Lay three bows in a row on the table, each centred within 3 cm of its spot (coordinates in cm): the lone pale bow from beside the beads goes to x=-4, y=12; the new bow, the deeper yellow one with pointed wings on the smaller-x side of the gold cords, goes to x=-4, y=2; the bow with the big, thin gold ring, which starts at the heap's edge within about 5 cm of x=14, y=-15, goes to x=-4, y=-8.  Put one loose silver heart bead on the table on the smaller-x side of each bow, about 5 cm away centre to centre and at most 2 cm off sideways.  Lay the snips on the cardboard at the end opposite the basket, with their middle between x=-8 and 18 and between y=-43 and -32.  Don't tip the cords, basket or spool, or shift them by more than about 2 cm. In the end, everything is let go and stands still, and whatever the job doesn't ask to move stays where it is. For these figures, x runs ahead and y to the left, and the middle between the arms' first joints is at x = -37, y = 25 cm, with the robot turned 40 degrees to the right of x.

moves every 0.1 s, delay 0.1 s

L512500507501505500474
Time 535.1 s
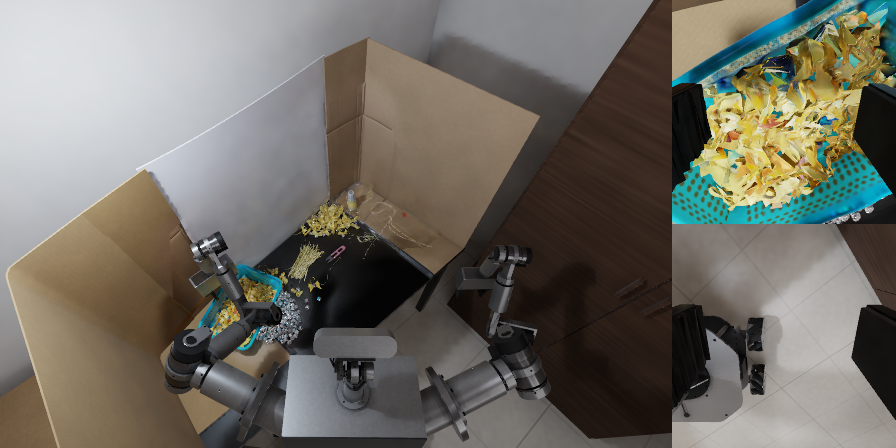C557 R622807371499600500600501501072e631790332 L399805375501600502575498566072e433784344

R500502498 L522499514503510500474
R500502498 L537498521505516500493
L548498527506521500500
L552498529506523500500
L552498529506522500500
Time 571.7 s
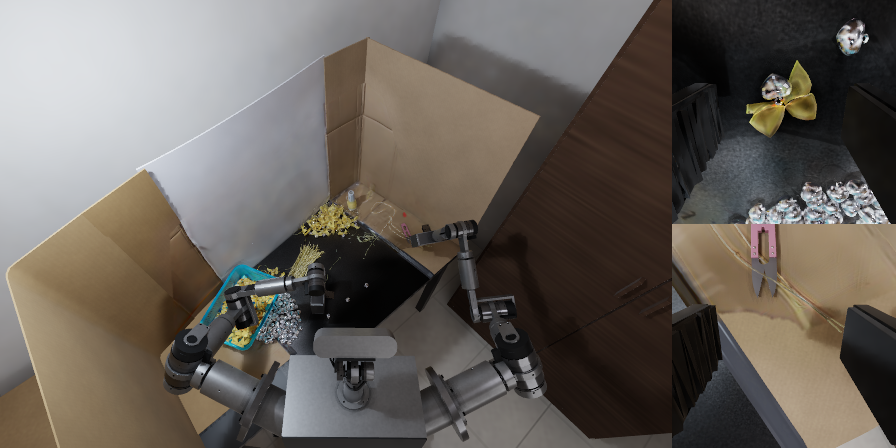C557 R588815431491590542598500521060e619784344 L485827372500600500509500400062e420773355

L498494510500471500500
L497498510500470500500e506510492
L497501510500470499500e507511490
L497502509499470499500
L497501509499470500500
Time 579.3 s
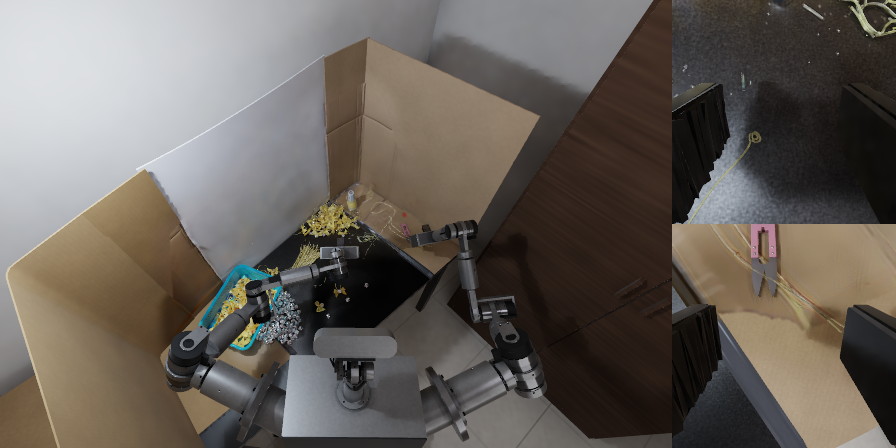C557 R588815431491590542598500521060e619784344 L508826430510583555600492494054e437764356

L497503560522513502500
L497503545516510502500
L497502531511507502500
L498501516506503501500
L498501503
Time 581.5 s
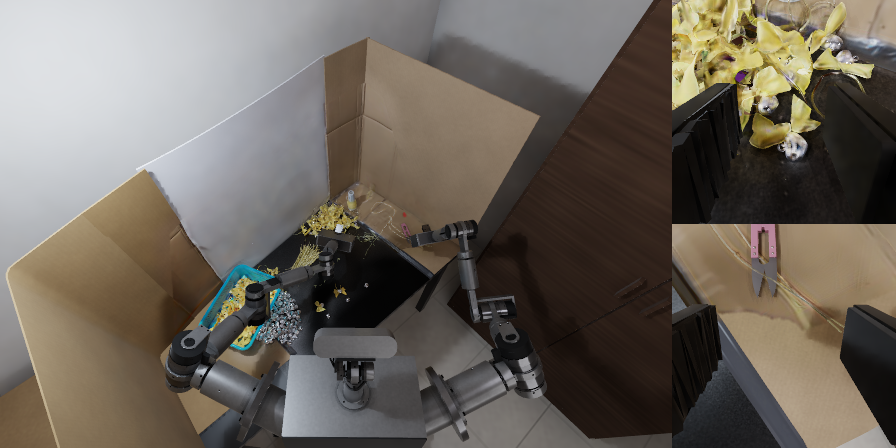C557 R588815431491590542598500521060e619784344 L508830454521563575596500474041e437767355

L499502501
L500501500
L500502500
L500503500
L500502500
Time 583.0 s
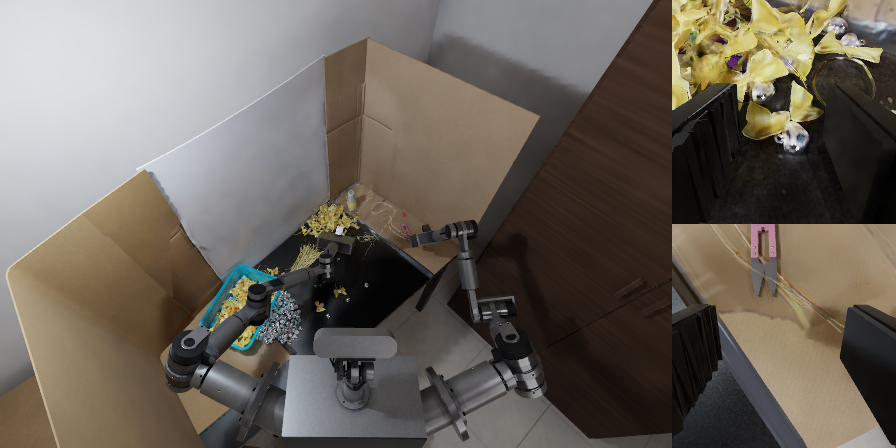C557 R588815431491590542598500521060e619784344 L508834454521563575596500474041e439766354

L499501501
L500502500
hold
L499501500
L500502500
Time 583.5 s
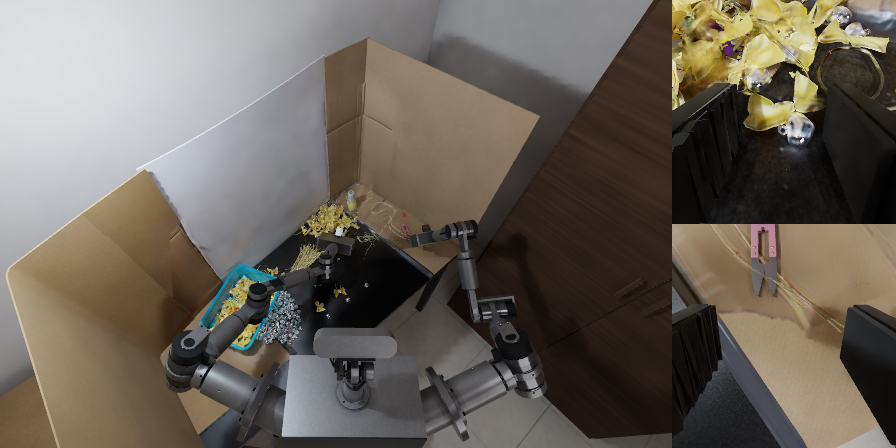C557 R588815431491590542598500521060e619784344 L508835454520563575597500474041e439766354

L500503500
L500503500
L500502500
L500502500
L500503500
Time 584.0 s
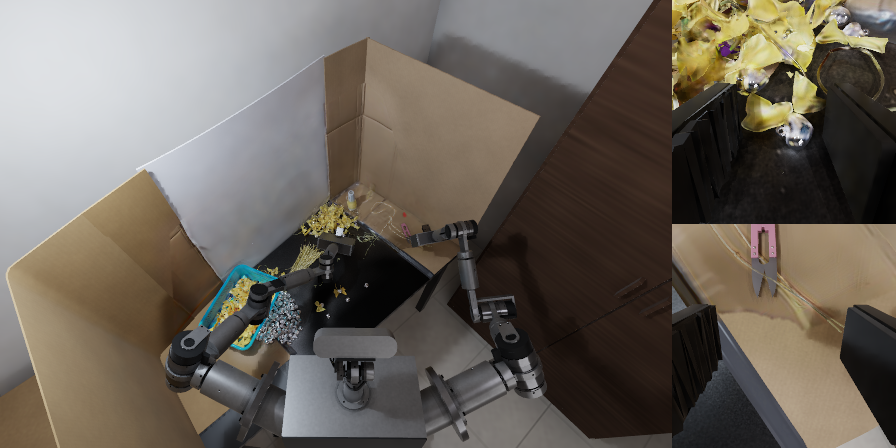C557 R588815431491590542598500521060e619784344 L508835455521562575596500473041e440766354

hold
L500500500
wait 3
L500500500500500500494
L500500500500500500494
L501489497500500500489
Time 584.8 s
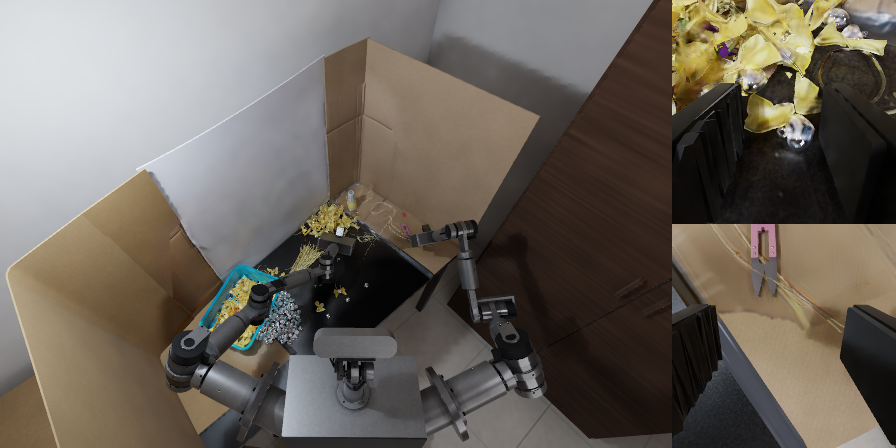C557 R588815431491590542598500521060e619784344 L508835455521562576596500474036e440766354

L502478493500500500494
L503476490500500500489
L504479488500500500494
L504489493500501499494
L501497499500500499494
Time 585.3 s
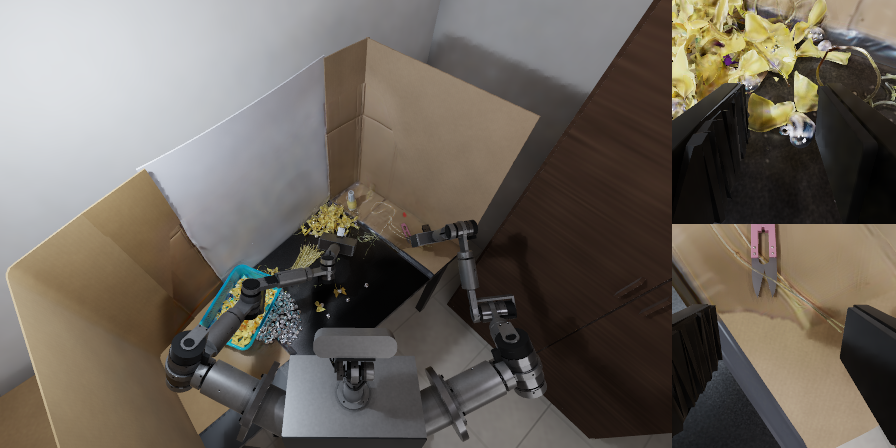C557 R588815431491590542598500521060e619784344 L510827449521563575596500473033e434764358

L499500500500500500504
hold
hold
hold
hold
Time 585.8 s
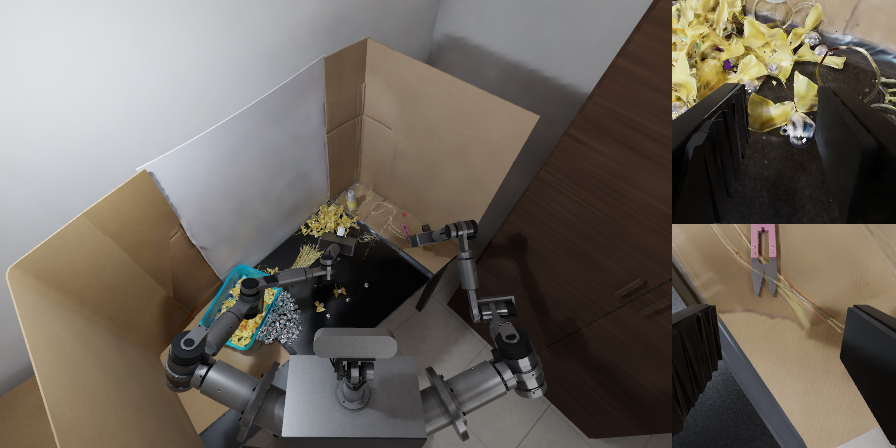C557 R588815431491590542598500521060e619784344 L510826449521563575596500473033e433764358

L502500489500499500500
L505500477
L509500461500498500500
L510500451500496500500
L512500447499496500500
L513500445499497500500
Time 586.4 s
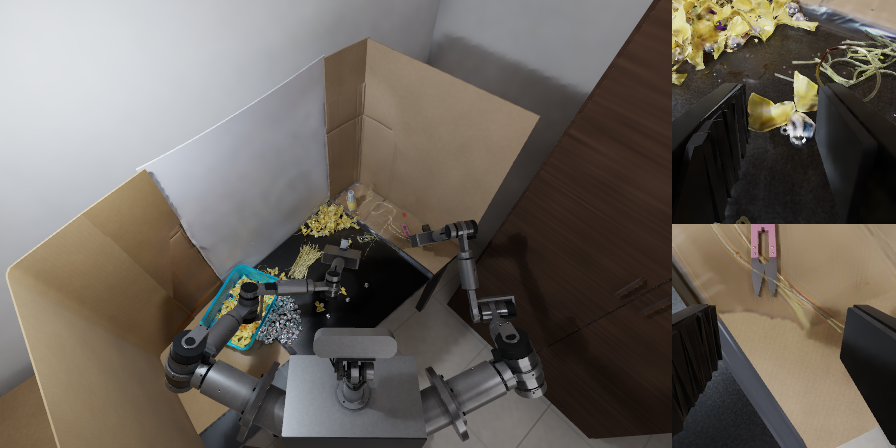C557 R588815431491590542598500521060e619784344 L512825432516562576598501479033e432768355

L513500445500497500500e511518481
L513501445500497500500e514518478
L512508452499498499500
L509514461499498499500
L505520479
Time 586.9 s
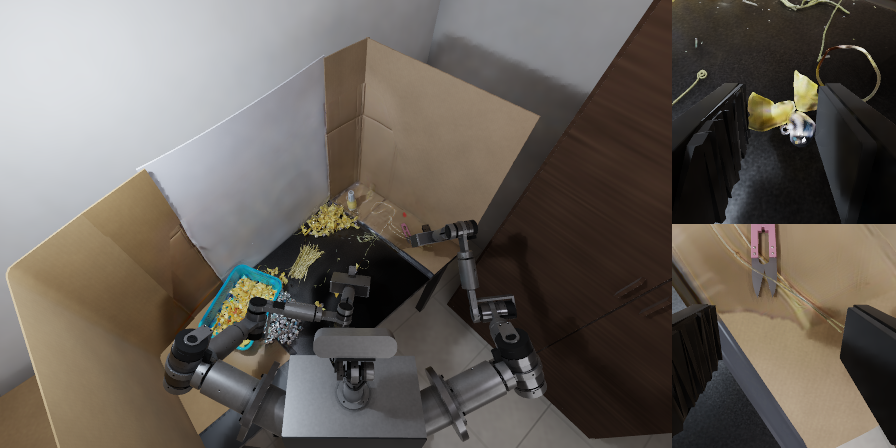C557 R588815431491590542598500521060e619784344 L519827404512563577599499485033e438776346

L502523494
L499517499
L499512500
L500506500500500501514e502496503
L500501500500500501510e502495505
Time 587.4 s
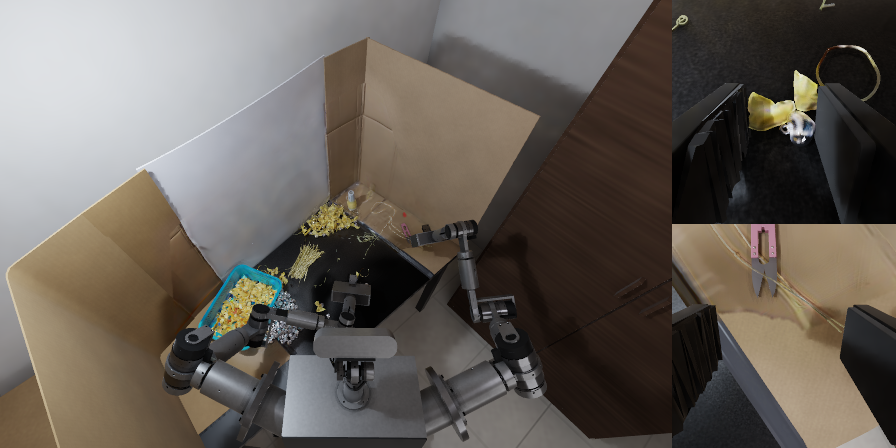C557 R588815431491590542598500521060e619784344 L520835401512563577599499485042e440779342

hold
hold
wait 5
L498490496
L497480492
L493470486494505502529
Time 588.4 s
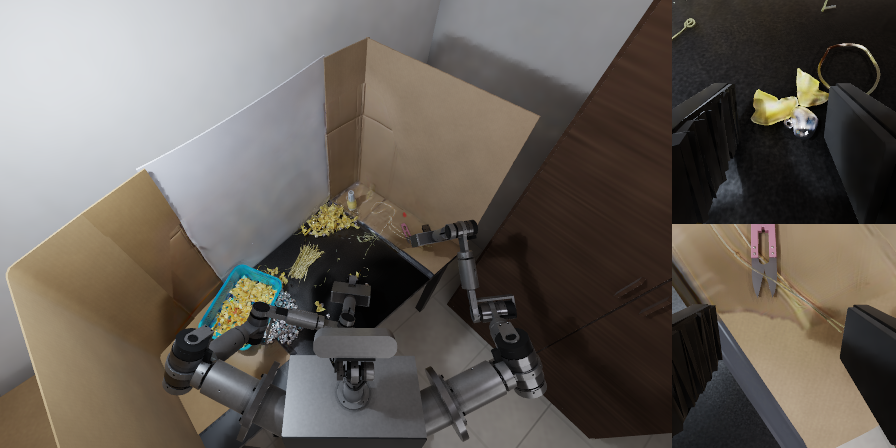C557 R588815431491590542598500521060e619784344 L518833399511563577599500486042e439777344

L490463481488511504529
L487467484484514505505
L486472485480516506500
L486473486480516506500
L487473486482516505500
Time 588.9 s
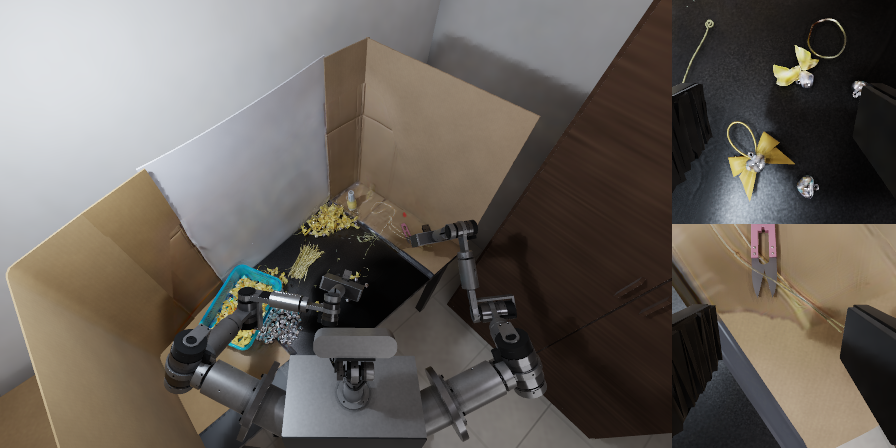C557 R588815431491590542598500521060e619784344 L511816389519586548591503459071e429770355

L491480489486512504500
L494486494491507503500
L498493497496503501500
L501498500
hold
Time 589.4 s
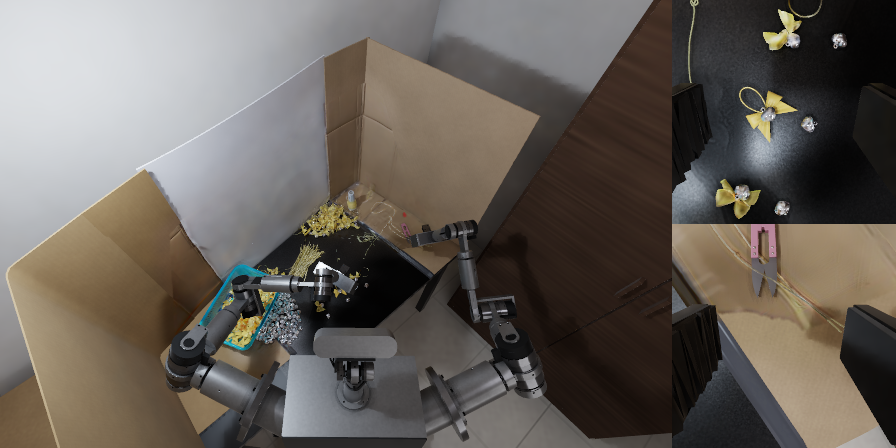C557 R588815431491590542598500521060e619784344 L508809385520593532584500446071e427764360

hold
hold
hold
hold
hold
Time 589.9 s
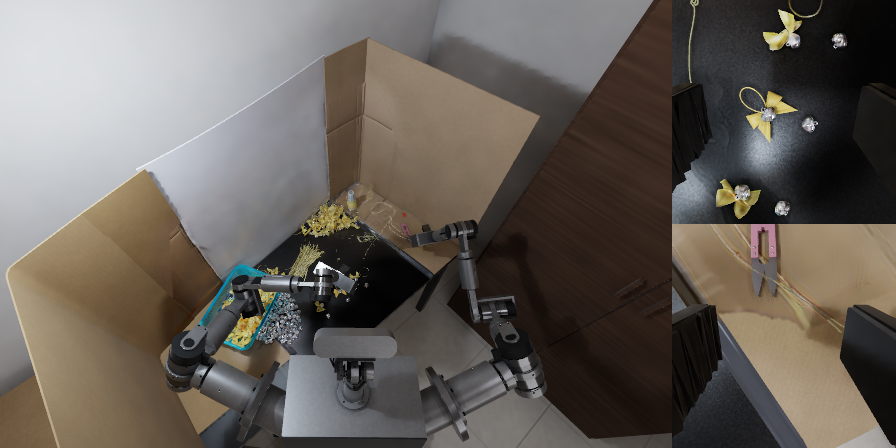C557 R588815431491590542598500521060e619784344 L508809385520593532584500447071e427764360

hold
hold
hold
hold
hold
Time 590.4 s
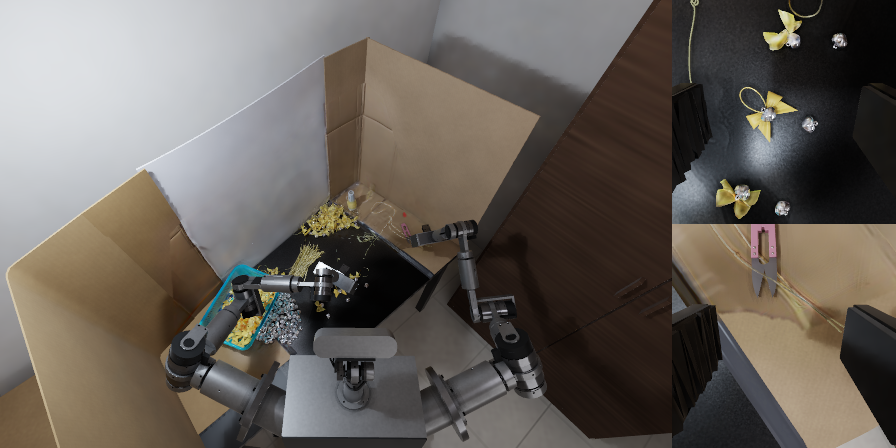C557 R588815431491590542598500521060e619784344 L508809385520593532584500447071e427764360

hold
hold
hold
hold
hold
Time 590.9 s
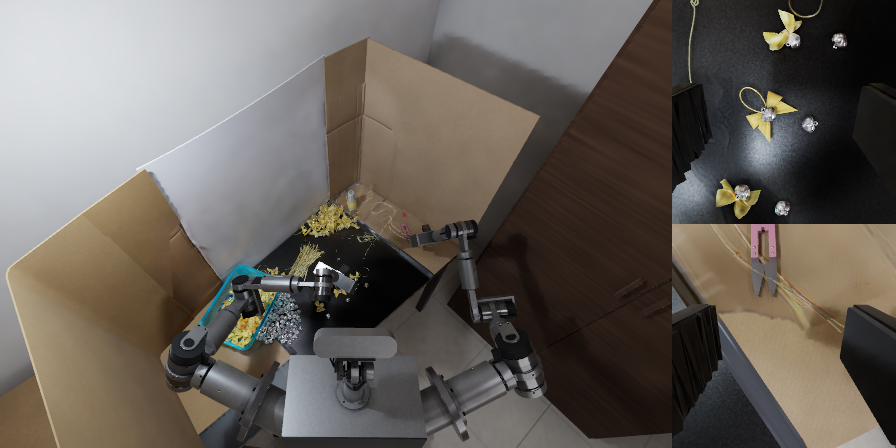C557 R588815431491590542598500521060e619784344 L508809385520593532584500447071e427764360

done
